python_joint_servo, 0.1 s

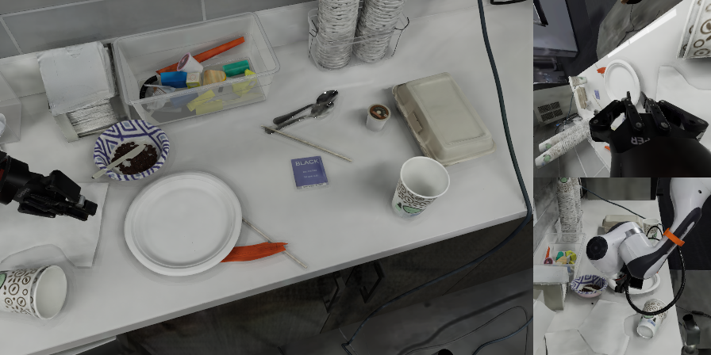R joints -4 15 13 -119 -47 106 44, 517 -90 108, -16 -69 -70, 12 70 -71, 27. Camera 118 -326 804, 51 -10 -85, -17 -99 2
arm.servo_j([-0.076, 0.267, 0.224, -2.069, -0.817, 1.851, 0.765])
arm.gripper.move(0.027)

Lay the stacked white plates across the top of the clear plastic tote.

arm.servo_j([-0.065, 0.363, 0.206, -2.037, -0.888, 1.877, 0.855])
